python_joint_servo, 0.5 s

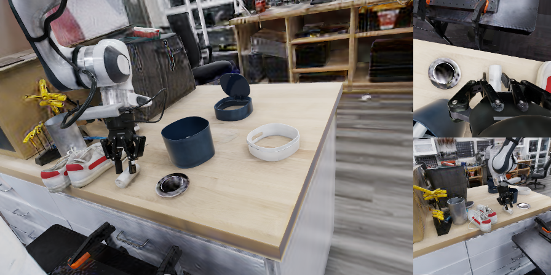R joints -2 25 23 -129 -9 126 18, 378 170 40, -43 -12 -90, -18 98 -5, 43. Camera -24 -415 431, 72 52 -47, 48 -85 -21
arm.servo_j([-0.026, 0.441, 0.409, -2.256, -0.155, 2.198, 0.319])
arm.gripper.move(0.043)

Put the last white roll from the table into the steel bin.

arm.servo_j([0.026, 0.914, 0.372, -1.603, -0.119, 1.569, 0.261])
